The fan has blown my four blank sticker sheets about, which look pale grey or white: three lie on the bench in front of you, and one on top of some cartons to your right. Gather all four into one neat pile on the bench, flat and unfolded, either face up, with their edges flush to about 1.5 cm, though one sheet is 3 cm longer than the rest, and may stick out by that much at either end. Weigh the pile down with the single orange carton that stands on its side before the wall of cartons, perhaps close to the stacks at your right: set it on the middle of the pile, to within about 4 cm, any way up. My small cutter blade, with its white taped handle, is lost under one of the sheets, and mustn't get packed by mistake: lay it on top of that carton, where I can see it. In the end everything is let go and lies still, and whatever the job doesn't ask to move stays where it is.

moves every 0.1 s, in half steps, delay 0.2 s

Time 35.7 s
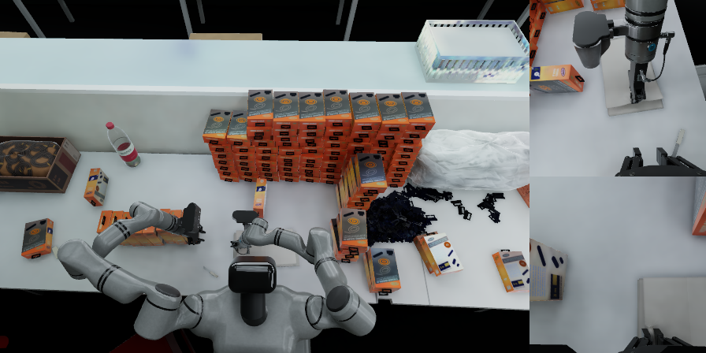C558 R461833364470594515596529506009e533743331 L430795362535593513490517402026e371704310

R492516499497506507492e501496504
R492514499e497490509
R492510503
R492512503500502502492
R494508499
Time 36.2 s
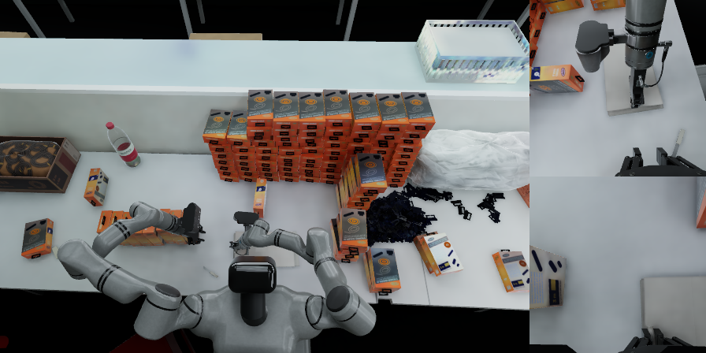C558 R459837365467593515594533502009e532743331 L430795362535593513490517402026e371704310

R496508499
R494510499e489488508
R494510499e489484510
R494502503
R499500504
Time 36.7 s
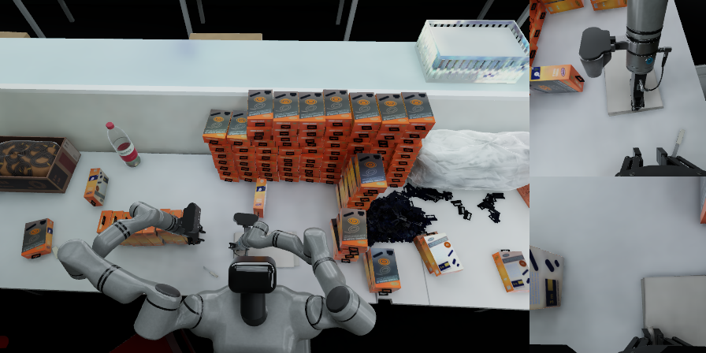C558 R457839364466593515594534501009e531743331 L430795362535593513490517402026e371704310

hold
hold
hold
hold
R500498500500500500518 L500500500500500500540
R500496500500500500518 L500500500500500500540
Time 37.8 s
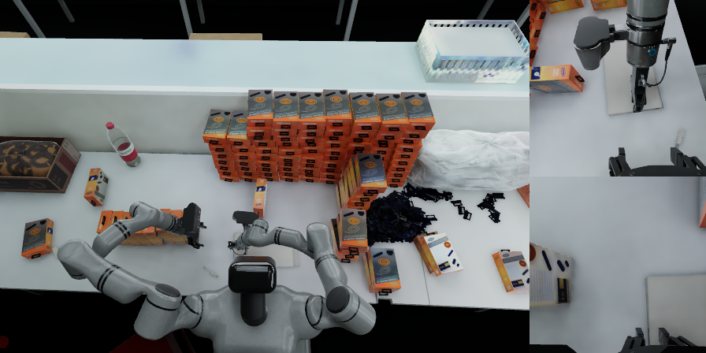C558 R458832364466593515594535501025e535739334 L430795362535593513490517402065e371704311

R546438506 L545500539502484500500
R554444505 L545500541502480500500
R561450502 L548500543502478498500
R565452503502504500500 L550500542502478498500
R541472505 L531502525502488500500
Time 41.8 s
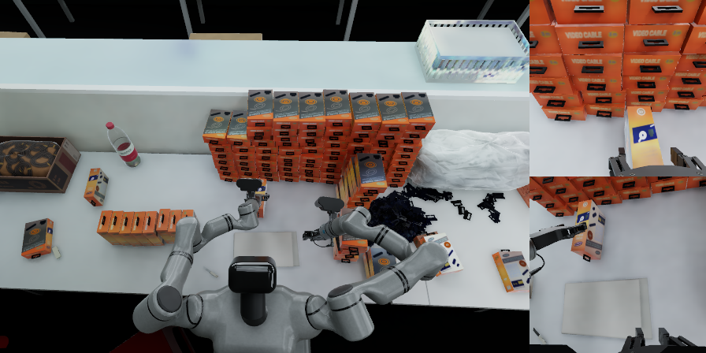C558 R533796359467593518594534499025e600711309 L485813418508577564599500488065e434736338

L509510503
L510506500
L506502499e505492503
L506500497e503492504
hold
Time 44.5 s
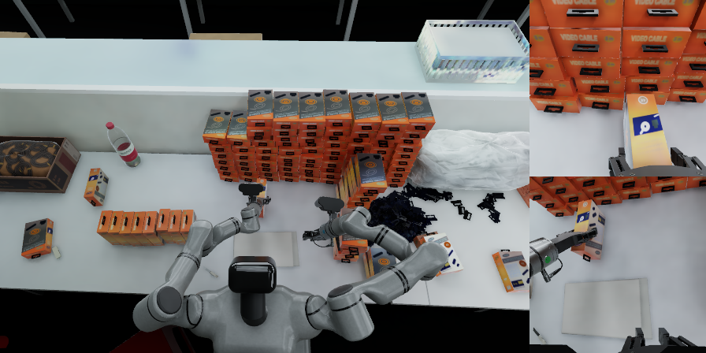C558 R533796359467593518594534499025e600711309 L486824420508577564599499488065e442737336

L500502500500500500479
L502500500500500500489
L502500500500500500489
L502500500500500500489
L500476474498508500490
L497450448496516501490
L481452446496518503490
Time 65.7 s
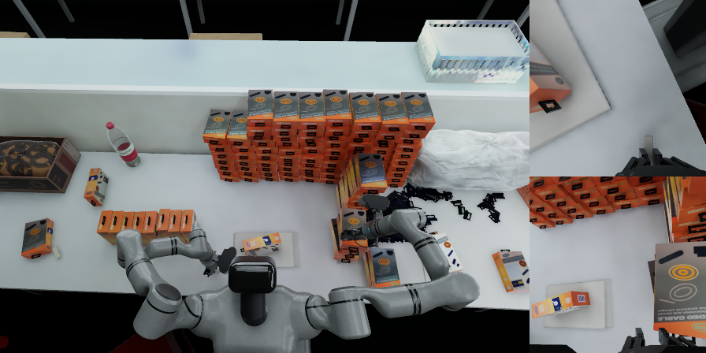C558 R567783355467593519594534496025e606700288 L439831340500600500456500410010e391730327

L575444534500484500491
L568462529500486500491e562502532
L565468524500488500491e559506527
L542482511500494500491
L545488515500492500491
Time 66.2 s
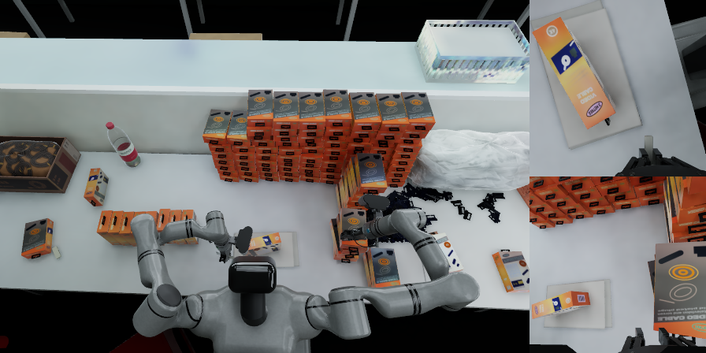C558 R567783355467593519594534496025e606700288 L455815348500600501471501404010e403726337

L553486524500484500491
L561484524500488498491
L558490521498486500491
L563494524500482500491
L567496523500480498491
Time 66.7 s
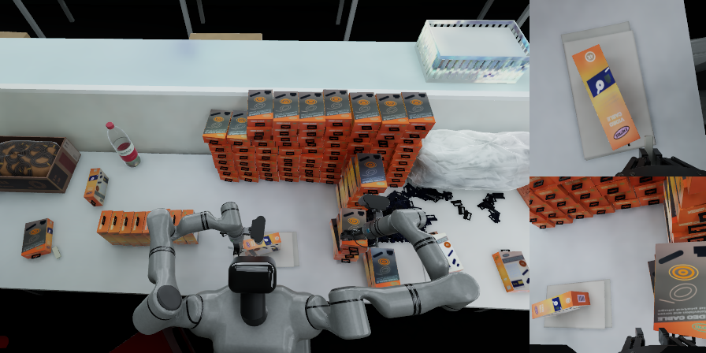C558 R567783355467593519594534496025e606700288 L467812354500600501483500402010e416725342

L562502520500480498491
L554504517500480500491
L549506514500480500491
L543508513500480500491
L538510512500480498491
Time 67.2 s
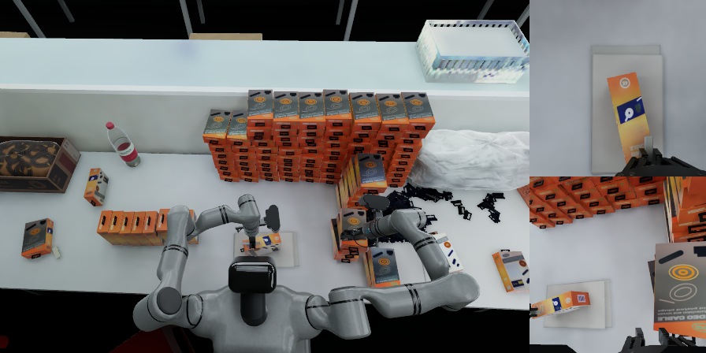C558 R567783355467593519594534496025e606700288 L480812360499600500502500400010e430725343

L525506506500488498491
L519508505500488500491
L519510505500484500491
L519508503500488500491
L516506501
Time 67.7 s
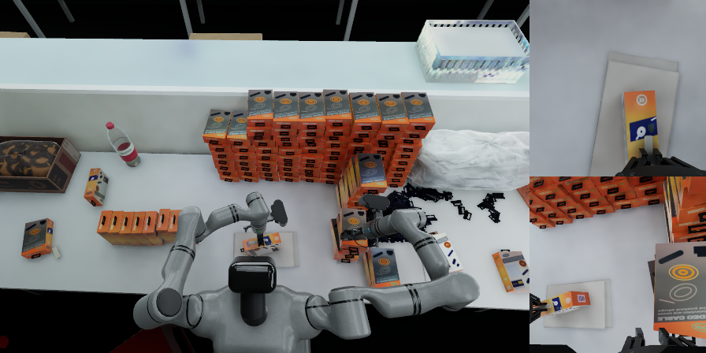C558 R567783355467593519594534496025e606700288 L487814363499600500518500402010e438725342

L515506504500498500491
L515508504500498498491
L514510502
L512510502
L510508500
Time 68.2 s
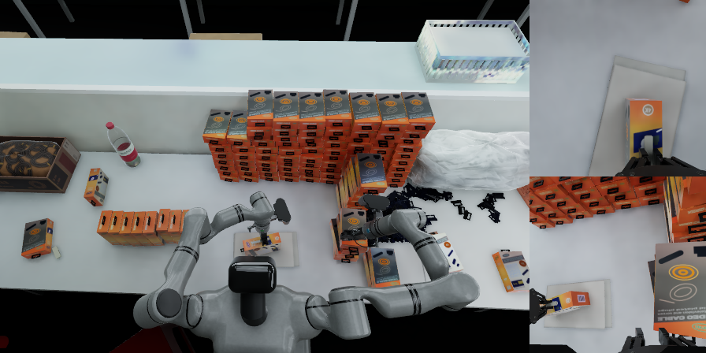C558 R567783355467593519594534496025e606700288 L490816365500600500523500403010e442725341

L508504499
L506500497
hold
hold
L502498500500500500514
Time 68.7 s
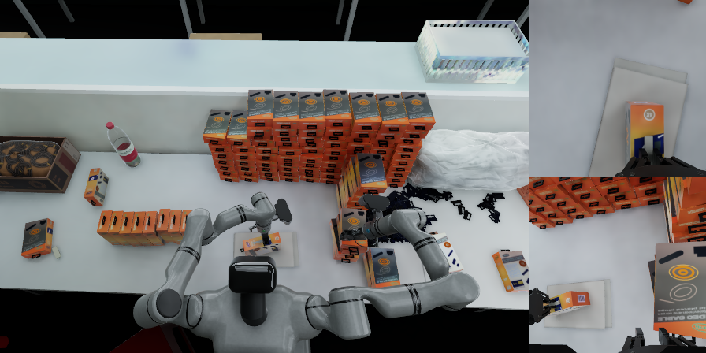C558 R567783355467593519594534496025e606700288 L491817365500600500523500403010e444725341

L502496500500500500513
L487468496500500500510
L471440495
L433432499
L406438498
L419462500
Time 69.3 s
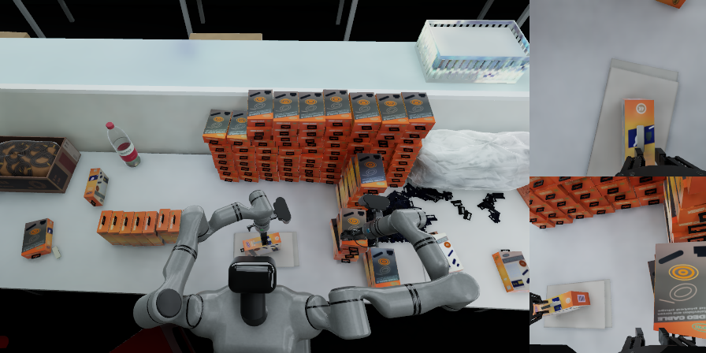C558 R567783355467593519594534496025e606700288 L488809363501600500521500402021e439723343

L452482504
L476490500
L482492499
L482494499
L482494499
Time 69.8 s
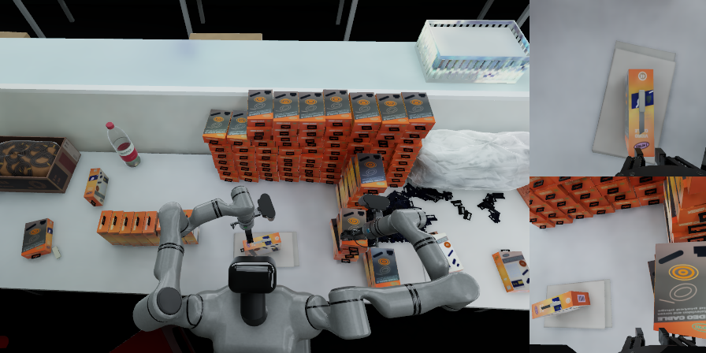C558 R567783355467593519594534496025e606700288 L475802362500600500522500402021e425720345

L484494499
L484494501
L490496500
L494498501
hold
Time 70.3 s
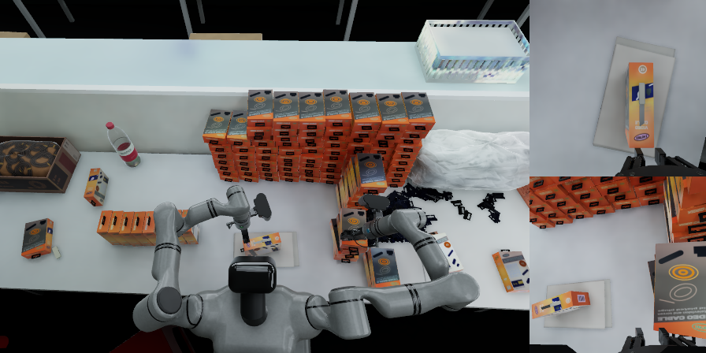C558 R567783355467593519594534496025e606700288 L472801362500600500522500403021e422720344

hold
hold
hold
hold
hold
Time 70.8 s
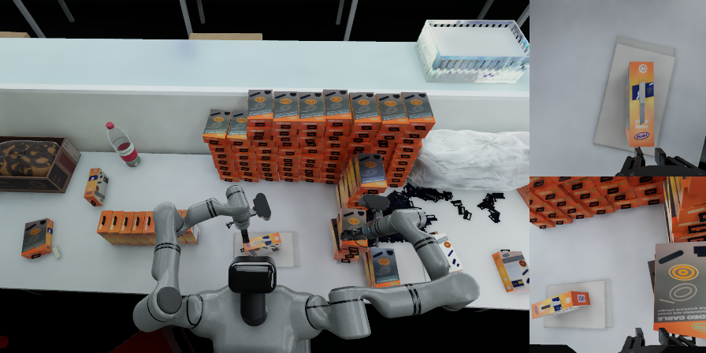C558 R567783355467593519594534496025e606700288 L472801362500600500522500403021e422720344

hold
hold
hold
hold
hold
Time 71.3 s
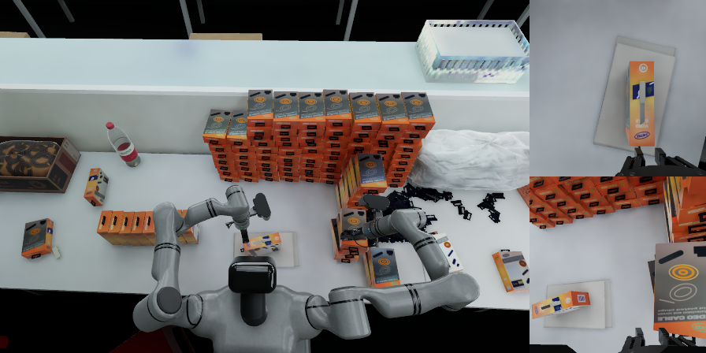C558 R567783355467593519594534496025e606700288 L472801362500600500522500403021e421720344

hold
hold
hold
hold
hold
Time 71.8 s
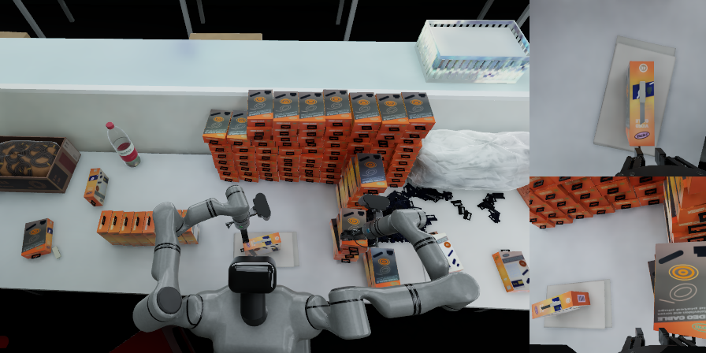C558 R567783355467593519594534496025e606700288 L472801362500600500522500403021e421720344

done
